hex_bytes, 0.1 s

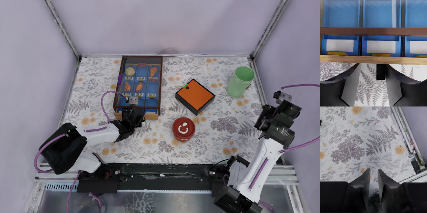R 412 750 343, 31 71 63, 90 0 -44, 16. L -160 918 451, -2 62 79, 100 6 -2, 44. Camera 966, -2 87 49, 100 2 0

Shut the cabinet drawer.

800800800800800800D4780E7FF8128058017F77F3
